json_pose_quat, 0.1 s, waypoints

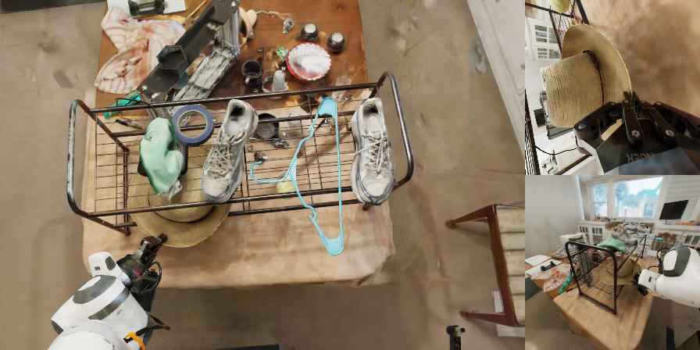R 516 67 156, 63 -46 -63, -54 32 -78, 10. Camera 381 -212 1260, 27 -2 -96, -5 -100 0
{"arm": {"position": [0.516, 0.067, 0.156], "rotation": [0.187, -0.431, 0.792, -0.390], "gripper": 0.010}}

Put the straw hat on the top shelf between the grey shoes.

{"arm": {"position": [0.515, 0.067, 0.164], "rotation": [0.185, -0.432, 0.792, -0.389], "gripper": 0.000}}
